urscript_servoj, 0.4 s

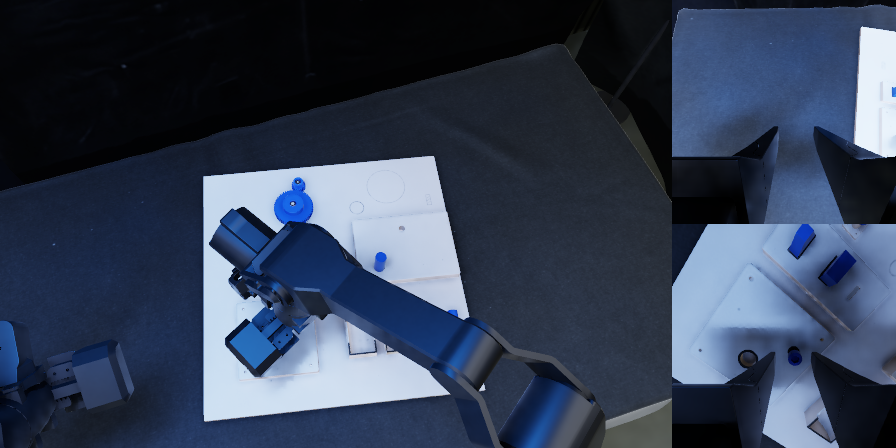R joints 34 125 101 -59 1 5, 374 -5 39, 10 5 -99, 47 -88 0, 32. L joints 4 80 63 -39 2 3, 362 267 157, 56 0 -83, 0 -100 0, 32. Camera 150 11 771, 42 -14 -90, -30 -95 0
servoj([0.5872, 2.1901, 1.7655, -1.0335, 0.0151, 0.0960]) # right
rq_move(159) # right
servoj([0.0652, 1.3994, 1.1079, -0.6785, 0.0368, 0.0549]) # left
rq_move(161) # left

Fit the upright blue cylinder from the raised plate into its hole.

servoj([0.5047, 2.1088, 1.7932, -1.1166, 0.0160, 0.0979]) # right
rq_move(157) # right
